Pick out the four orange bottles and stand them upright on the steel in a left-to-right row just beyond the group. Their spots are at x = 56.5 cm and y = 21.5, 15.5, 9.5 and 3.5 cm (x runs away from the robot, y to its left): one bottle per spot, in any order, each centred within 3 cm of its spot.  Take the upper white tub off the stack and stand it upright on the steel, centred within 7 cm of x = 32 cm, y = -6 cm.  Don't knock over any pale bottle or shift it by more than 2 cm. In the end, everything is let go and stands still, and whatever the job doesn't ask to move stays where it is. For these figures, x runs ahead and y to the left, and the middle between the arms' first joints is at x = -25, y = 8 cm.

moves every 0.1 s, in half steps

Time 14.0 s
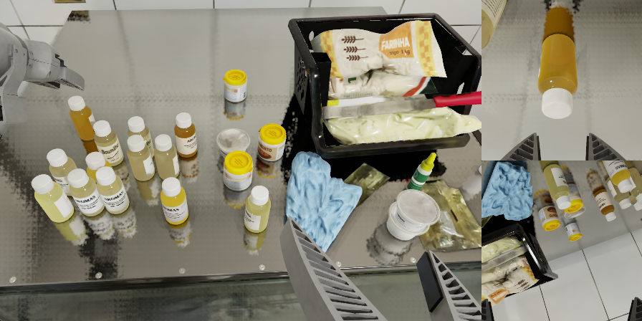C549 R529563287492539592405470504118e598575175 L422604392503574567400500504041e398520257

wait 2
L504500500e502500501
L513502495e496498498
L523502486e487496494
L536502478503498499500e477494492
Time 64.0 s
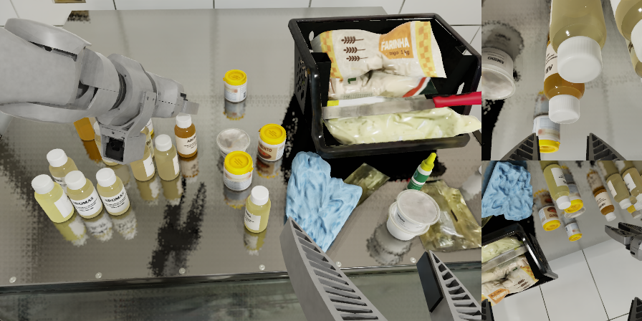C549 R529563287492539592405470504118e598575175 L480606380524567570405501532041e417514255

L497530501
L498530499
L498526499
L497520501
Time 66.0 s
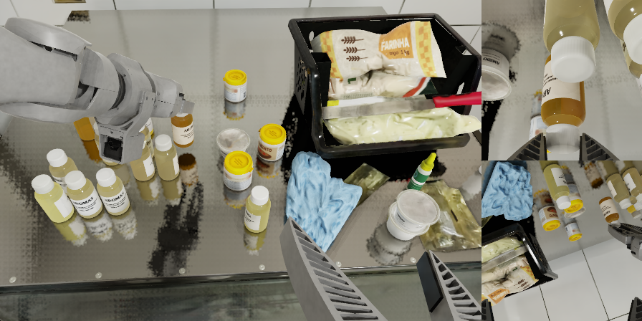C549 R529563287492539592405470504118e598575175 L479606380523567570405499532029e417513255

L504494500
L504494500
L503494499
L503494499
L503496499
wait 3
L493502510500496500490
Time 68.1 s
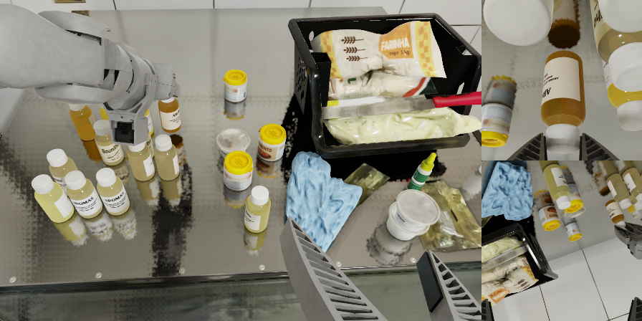C549 R529563287492539592405470504118e598575175 L469608394509567574401501511029e426523259

L486516511499492502490
L493520506
L494522504
L495522502
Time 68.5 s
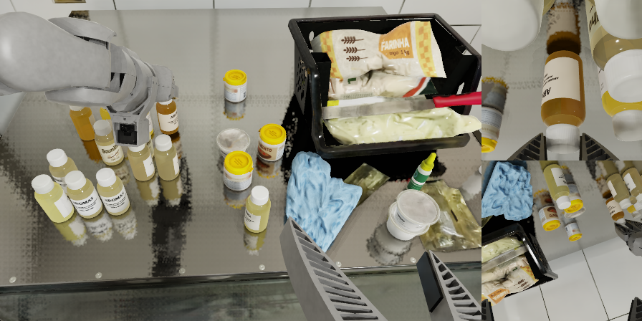C549 R529563287492539592405470504118e598575175 L468611395506567574400501508029e428526260

L497520501
L497512501500498500515
L499506502502498501515
L499504502502500501511
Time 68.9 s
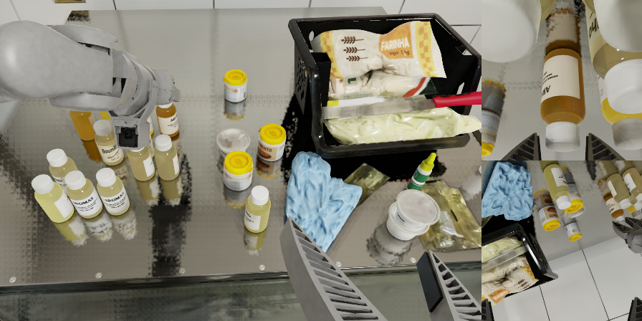C549 R529563287492539592405470504118e598575175 L468613395506567574400501507040e428527260

L500504500
hold
L497502501
hold
L497490501
L497478501
L497470501
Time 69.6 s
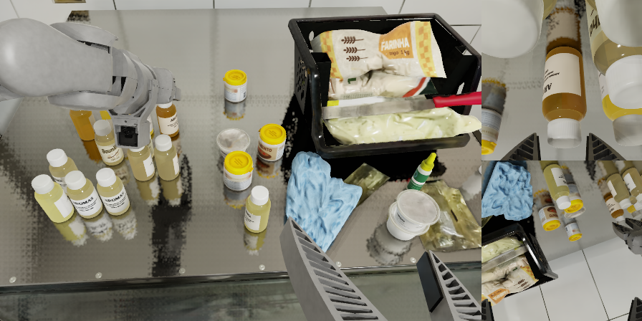C549 R529563287492539592405470504118e598575175 L468611396506567574400501508041e428526260

L500466500
L501466498
L502468495498500499532
L503468493498500499532
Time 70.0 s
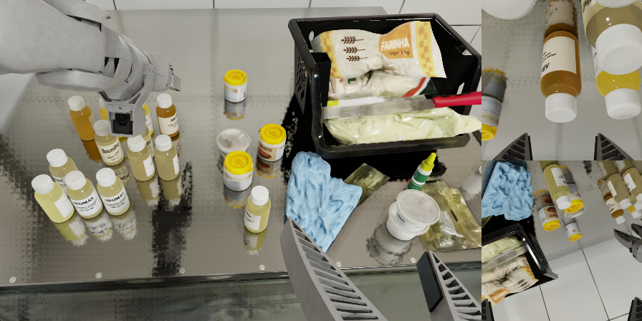C549 R529563287492539592405470504118e598575175 L467605395506567574400500508062e428523259

L503468493500500500517
L503468493
L501470492
L501470492
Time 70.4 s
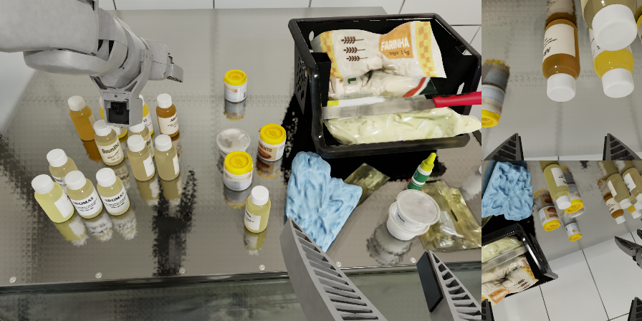C549 R529563287492539592405470504118e598575175 L467599395506566575400500508071e427520257

L502470490
L502470490
L503480493
L502492495
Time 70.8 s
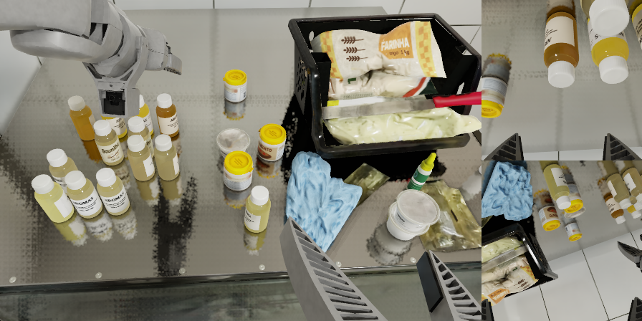C549 R529563287492539592405470504118e598575175 L467594394506566575400500508071e427518256

L503498497
L503500497
L503500497
L504502495
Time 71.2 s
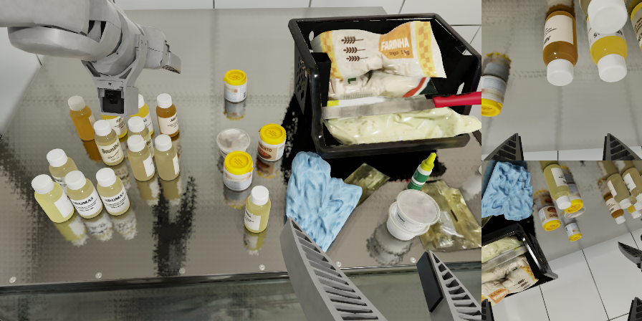C549 R529563287492539592405470504118e598575175 L467594394506566574400500507071e427518256

L503502497
hold
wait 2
R503498503e499502502
R507490514502498501500e500508509
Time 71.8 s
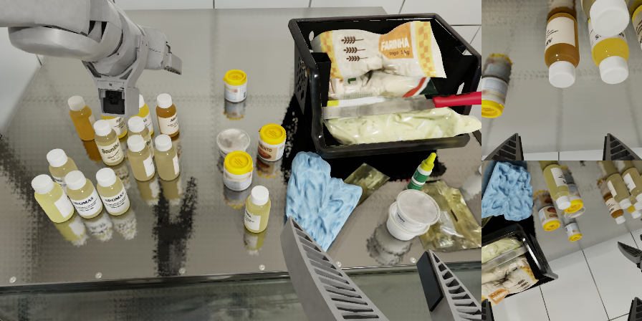C549 R530563288492539592405470504118e598575176 L467594393506567574400500508071e427518256

R516480529504498500500e498516519
R527470542506498501500e499522528
R538470554509496500500e497528536
R550476565507496499500e495532541
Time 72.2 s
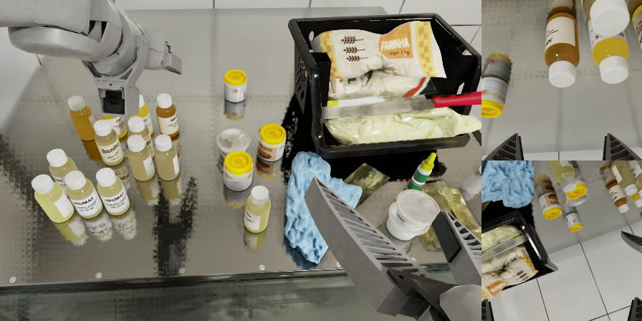C549 R536560297490537593405470502118e598580182 L467594393506567574400500508071e427518256

R563488576504498495500e496528549
R572504584501500492500e496526555
R576524586498502490500e493524556
R581542585493502486500e493520556
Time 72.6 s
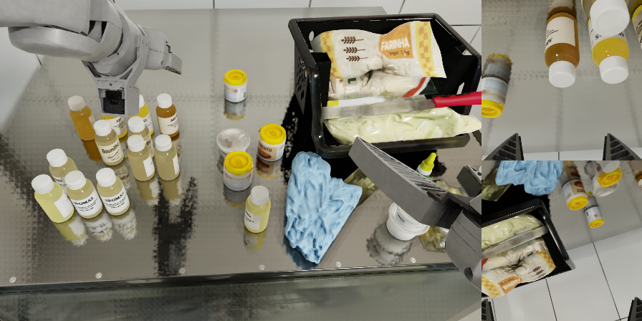C549 R551566314492540592403475503118e596585192 L467594393506567574400500508071e427518256

R586562583489502484500e491516555
R587576575486504481500e491514551
R586584564484506482500e493510547
R581584550482504481500e494504543
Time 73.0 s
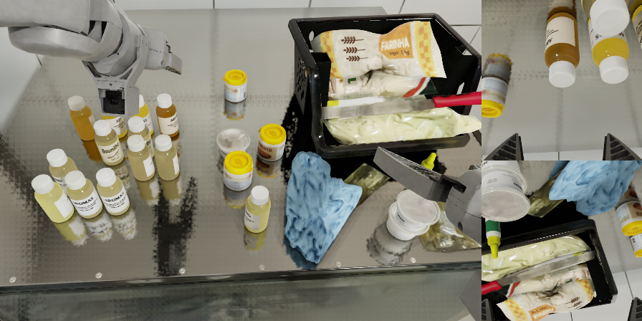C549 R568585329501551586401488508118e595588201 L467594393506567574400500508071e427518256

R575578537482504481500e495502537
R565566526483504484500e495500531
R549548517488502488500e497500521
R531524509494502493500e498500510
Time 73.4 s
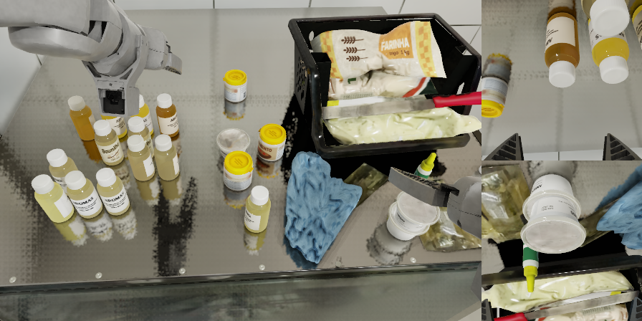C549 R580598333508560580401499510118e594589207 L467594393506567574400500508071e427518256

R512508503e498500504
R504500502
hold
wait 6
R503512499500500500495
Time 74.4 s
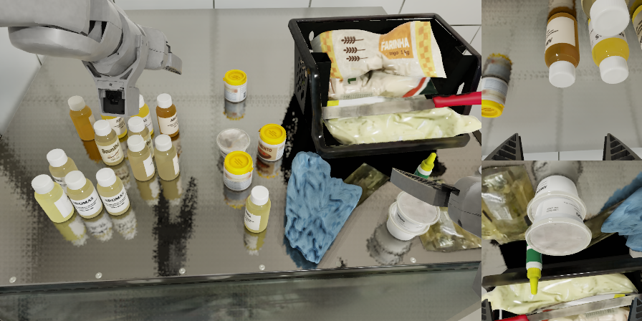C549 R581599333509560579401500511118e594589207 L467594393506567574400500508071e427518256

R503522499500500500495
R495528496500498500491
R495528496500498500491
R495530496499498502491e500510480
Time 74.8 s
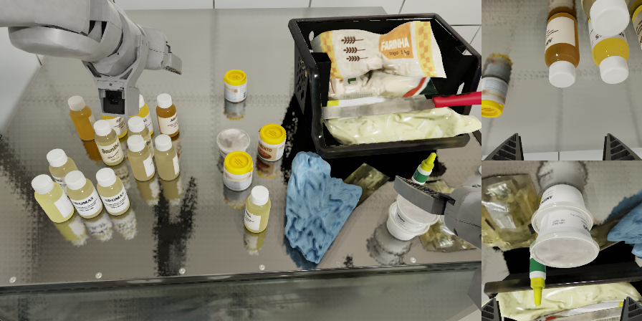C549 R582604333509560580401501511105e593593205 L467594393506567574400500508071e427518256

R495532496499500502491e501506478
R497534497499500502491
R495532498499500502491
R496534498499500502491
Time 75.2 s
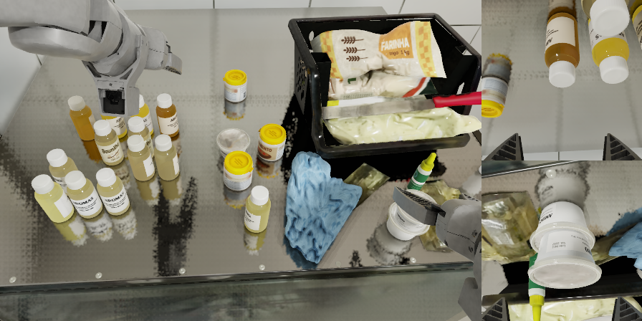C549 R582610333509560579401501511090e592595202 L467594393506567574400500508071e427518256

R496532500499498502495
R494532499e499506478
R495528498e501502477
R497524497
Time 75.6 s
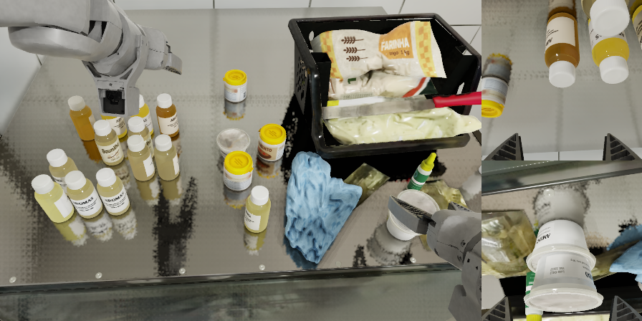C549 R582616333508561579401501510087e592597199 L467594393506567574400500508071e427518256

R498516499
R496512500
R494510499
R496504500502500501495
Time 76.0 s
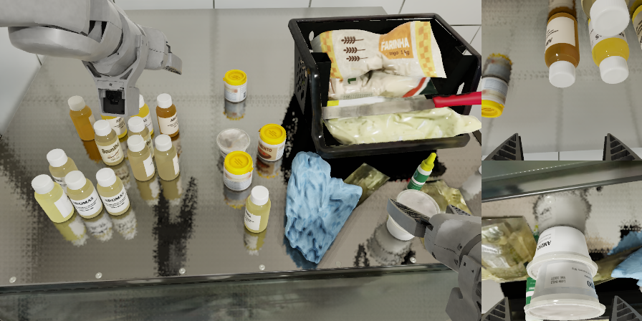C549 R582617333509560579401501510086e591598198 L467594393506567574400500508071e427518256

R496502498502500501495e504494491
R495502498499500502491e503492493
R498502499500500500491
R496500500499500502491
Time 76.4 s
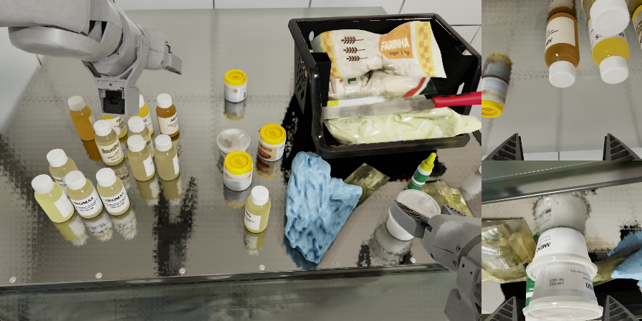C549 R581618333509560579401501510073e592597198 L467594393506567574400500508071e427518256

R497500501499500502491
R497500501500500500491
R498500499500500500491
R498500499500500500495
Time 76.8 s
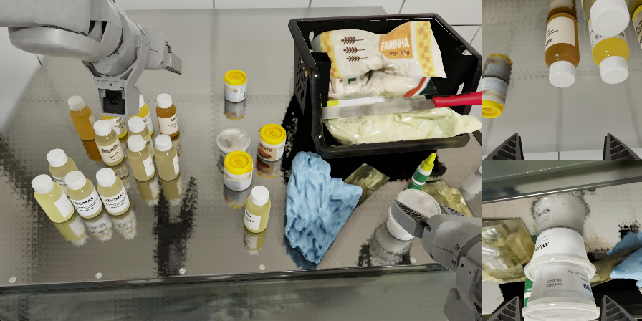C549 R581618333508560579401500510069e592597198 L467594393506567574400500508071e427518256

R500500500500500500495
R500488500500500500495
R500476500500500500506
R502470501
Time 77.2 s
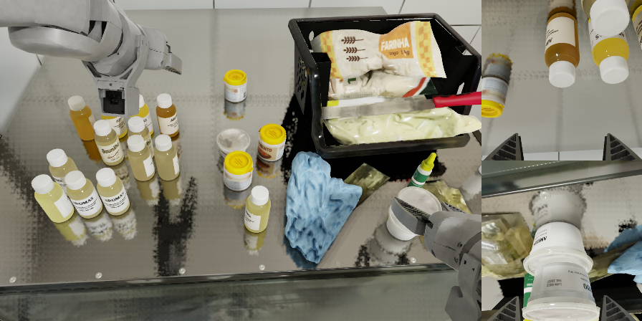C549 R581615333508560579401500510069e592595198 L467594393506567574400500508071e427518256

R502470501
R502466501
R502466501
R502476501
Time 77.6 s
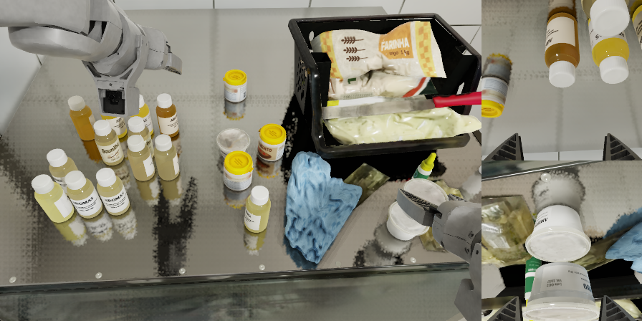C549 R581610333508560579401500510069e594592200 L467594393506567574400500508071e427518256

R502476501
R503472499
R502466501
R502466501
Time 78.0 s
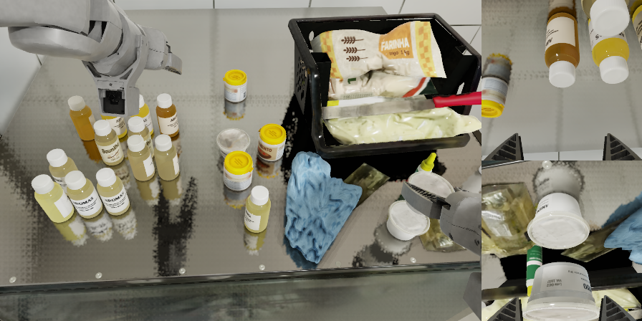C549 R581605333508561579401500510069e594589202 L467594393506567574400500508071e427518256

R502466501
R502468501
R500476500
R502488501
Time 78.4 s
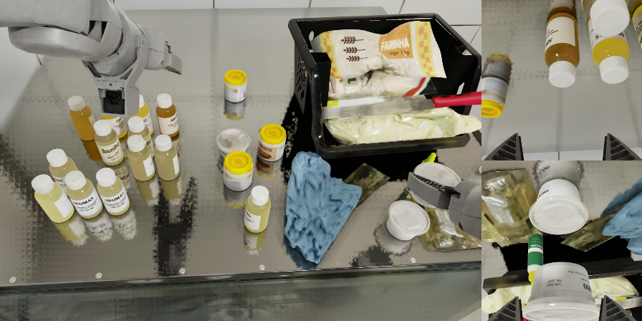C549 R581600333508560579401500510069e595586204 L467594393506567574400500508071e427518256

R503496499
R501496498
R500496500
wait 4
R495500502e499502502
R481502505501496503500e498504505
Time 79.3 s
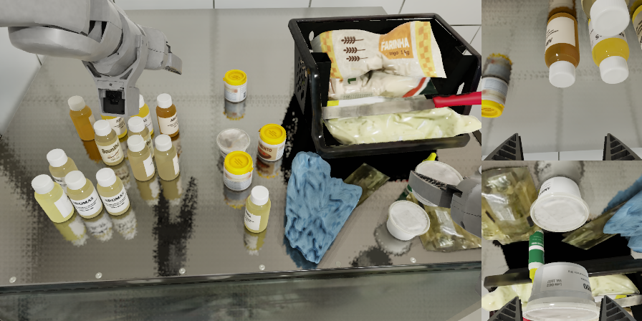C549 R580599333508560579401500510069e595586204 L467594393506567574400500508071e427518256

R460504511501492503500e496508514
R440504517501488503500e495508522
R422498523503484503500e493508530
R404494526504482506500e491510535
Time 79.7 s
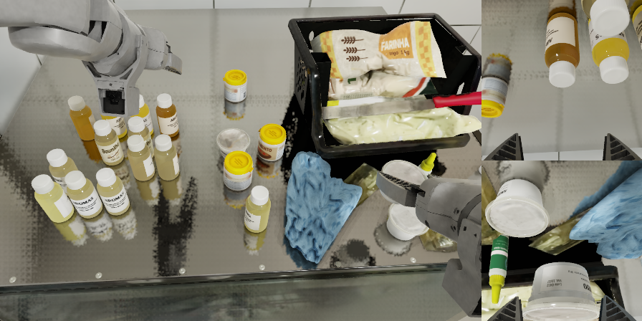C549 R567602336499561579400498501069e594588209 L467594393506567574400500508071e427518256

R392488527504480506500e488508543
R382480525507478505500e488504547
R375472522507476505500e487500549
R370474517505474504500e488496553
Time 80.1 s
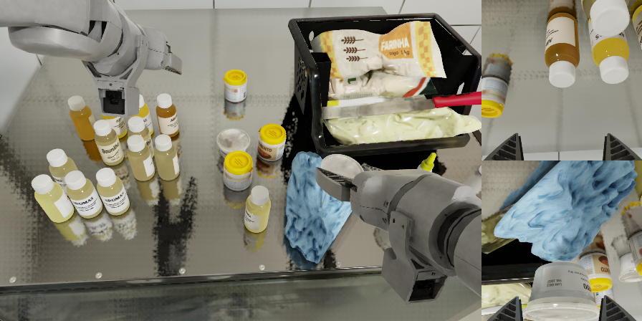C549 R543603339484561578401495484069e591589217 L467594393506567574400500508071e427518256

R370466513507472503500e487490555
R370462508508472501500e488486553
R377466501507474499500e488482553
R386462496507476499500e488476552
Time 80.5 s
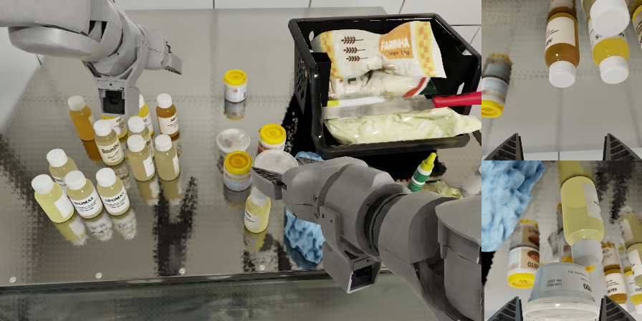C549 R517601339469560574406495465069e589587227 L467594393506567574400500508071e427518256

R393462490505476498500e488474547
R405468487505478498500e490472544
R418466484505480498500e493472536
R429476482503482497500e493472530
